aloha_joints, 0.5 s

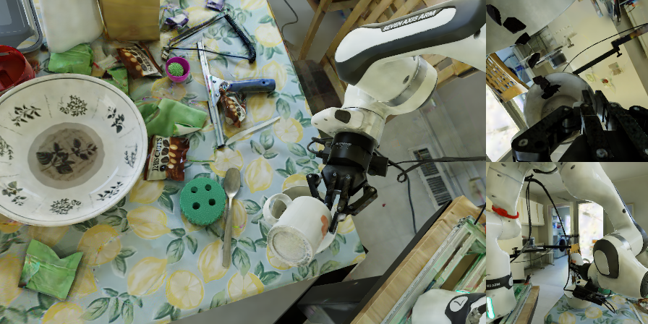R joints -25 28 4 -130 42 82 -134, 318 83 176, -44 89 -10, -80 -34 50, 9. Camera 404 355 795, 15 -35 -92, -68 -71 16
[-0.436, 0.485, 0.072, -2.276, 0.733, 1.438, -2.339, 0.11]

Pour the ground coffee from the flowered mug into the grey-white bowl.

[-0.454, 0.621, 0.084, -2.145, 0.663, 1.298, -2.393, 0.00]
